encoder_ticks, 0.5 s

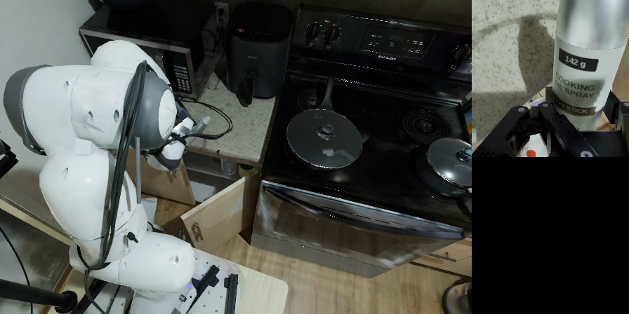R joints 6 8 6 -147 -77 171 -53, 462 153 53, 40 -5 -92, -58 -79 -20, 53. Camera -63 -241 892, 52 17 -83, 32 -95 0
2122,2140,2120,372,1174,3997,1448,53

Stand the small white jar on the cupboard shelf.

2207,2217,2158,376,1030,3766,1727,13
